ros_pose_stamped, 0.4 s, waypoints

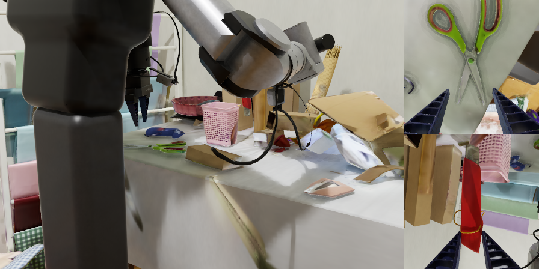R 411 -160 226, 49 81 -32, -87 45 -19, 30. L 253 105 84, 5 -11 -99, -91 -41 0, 63. Camera -682 -868 350, 76 61 -22, 62 -78 0
right_pose: {position: {x: 0.4112, y: -0.1597, z: 0.2255}, orientation: {x: -0.467, y: 0.665, z: 0.233, w: 0.533}}
right_gripper: {position: 0.0301}
left_pose: {position: {x: 0.2528, y: 0.1049, z: 0.0839}, orientation: {x: 0.838, y: -0.543, z: 0.049, w: 0.031}}
left_gripper: {position: 0.0633}

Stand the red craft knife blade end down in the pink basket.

right_pose: {position: {x: 0.4739, y: -0.1157, z: 0.2973}, orientation: {x: -0.444, y: 0.696, z: 0.283, w: 0.488}}
right_gripper: {position: 0.0000}
left_pose: {position: {x: 0.2528, y: 0.1050, z: 0.0840}, orientation: {x: 0.838, y: -0.543, z: 0.049, w: 0.031}}
left_gripper: {position: 0.0626}
